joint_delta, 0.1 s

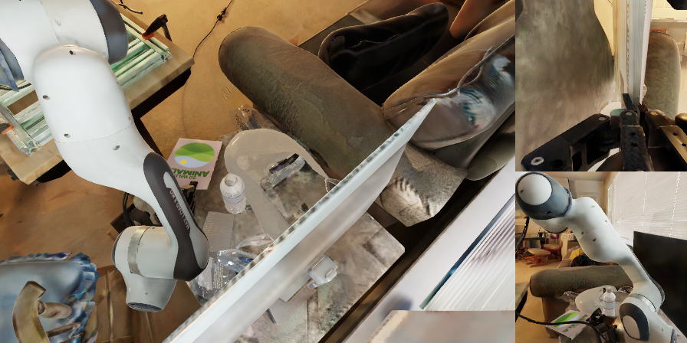R joints -4 76 -20 -76 50 79 -82, 441 -1 75, -54 76 -36, -22 28 93, 5. Camera 797 -120 814, -30 34 -89, 75 67 0

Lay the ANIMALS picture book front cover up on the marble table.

R501508504504523551493495
